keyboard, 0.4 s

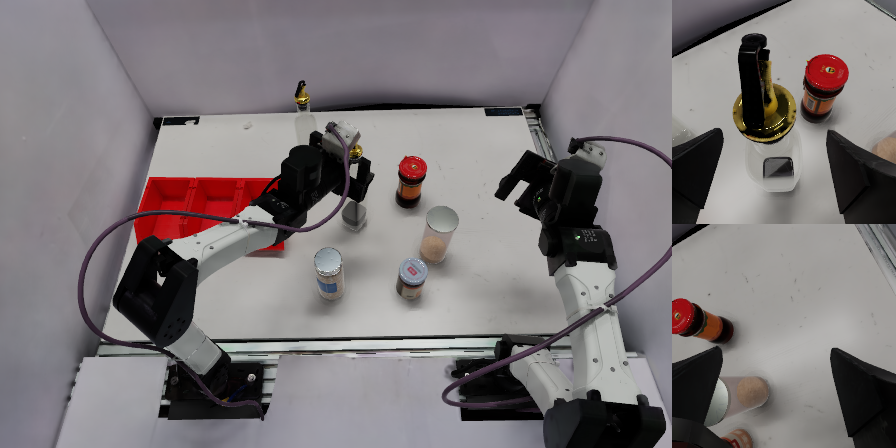R 348 697 502, 16 45 88, 90 29 -31, 86. L 12 722 592, 59 23 77, 79 0 -61, 86. Camera 952, -3 85 52, 100 4 0

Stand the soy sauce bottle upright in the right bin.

L> a1 x13
